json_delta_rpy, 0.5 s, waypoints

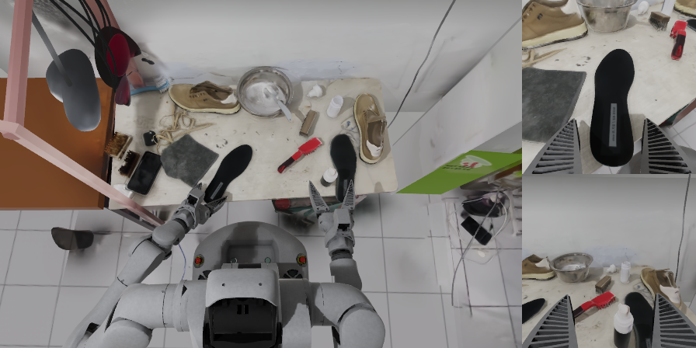R 342 -264 221, 94 -1 -34, 1 -100 3, 119. L 364 137 30, 62 -33 -71, -47 -88 0, 98. Camera 44 -24 1302, 29 -2 -96, -1 -100 1

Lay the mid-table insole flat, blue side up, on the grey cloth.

{"left": {"position": {"x": 0.9, "y": -2.2, "z": -16.0}, "rotation": {"roll": -0.2, "pitch": -0.3, "yaw": -0.1}}}
